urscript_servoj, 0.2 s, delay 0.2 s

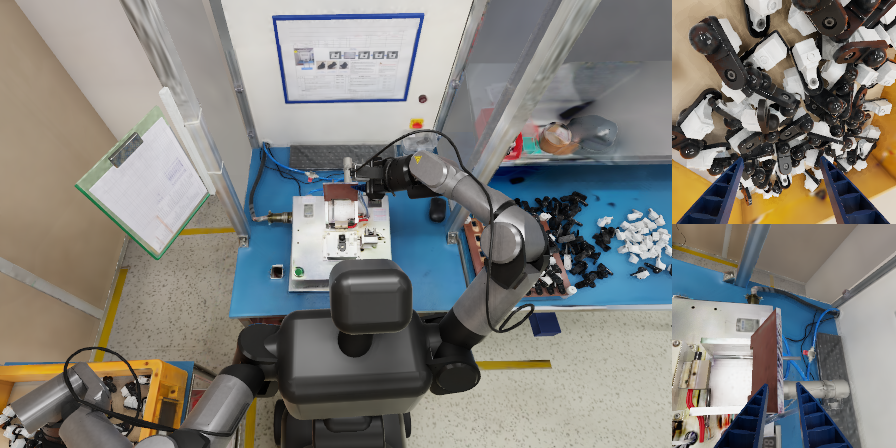R joints 24 -158 -36 -93 -4 -36 -4, 486 -44 331, 38 63 -68, 88 -3 47, 24. L joints -75 172 -100 -108 -86 -71 62, -125 666 215, -21 37 -91, -93 22 30, 62. Camera -161 46 1213, 50 -3 -87, -5 -100 0
servoj([0.4149, -2.7540, -0.6322, -1.6315, -0.0685, -0.6298, -0.0770]) # right
rq_move(194) # right
servoj([-1.3038, 3.0089, -1.7481, -1.8929, -1.5081, -1.2387, 1.0791]) # left
rq_move(98) # left

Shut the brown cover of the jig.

servoj([0.4707, -2.7950, -0.6688, -1.6265, -0.0856, -0.5765, -0.0921]) # right
rq_move(192) # right
servoj([-1.2487, 3.0013, -1.7616, -1.8936, -1.4720, -1.1857, 1.0818]) # left
rq_move(96) # left
